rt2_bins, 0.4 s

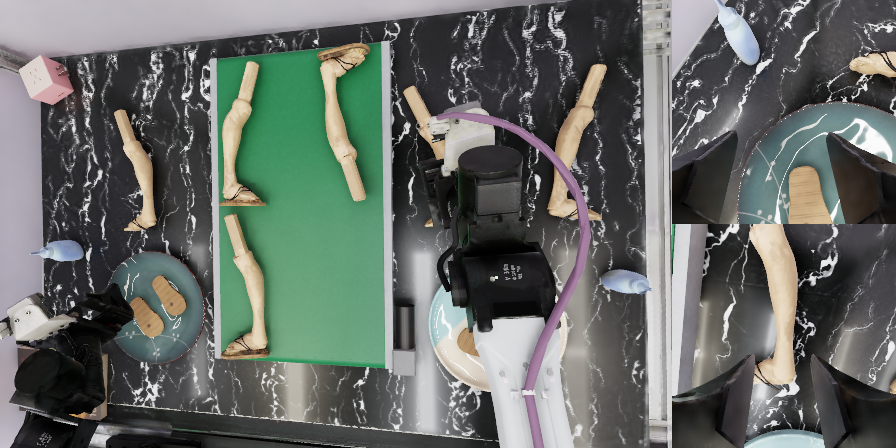R 499 -252 88, 56 14 -82, 24 -97 0, 47. L 317 365 92, 71 51 -48, 52 -84 -14, 75. Camera 453 -198 705, -1 20 -98, -1 -98 -20

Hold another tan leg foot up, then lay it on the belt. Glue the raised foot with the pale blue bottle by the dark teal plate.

0 128 128 128 128 128 128 121 134 159 121 130 110 136 35
